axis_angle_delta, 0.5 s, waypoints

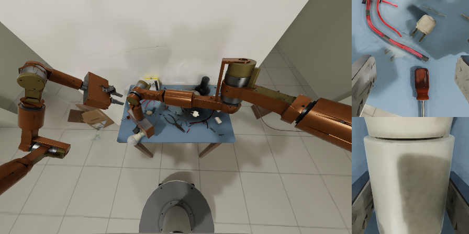R 533 189 21, -8 9 -99, 71 70 1, 35. L 654 293 171, 20 -54 -82, -94 -34 0, 44. Base. Head 0 62. Camera 299 2 640, 47 0 -88, 0 -100 0

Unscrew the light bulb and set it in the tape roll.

right position: -0.3 0.1 4.1; rotation: 0.64 0.77 0.07 5.2; gripper: 0.0
left position: 0.0 0.0 0.0; rotation: -0.15 0.03 -0.99 0.1; gripper: 4.4
base: 0.0 0.0 0.0
head: 0.1 -0.1
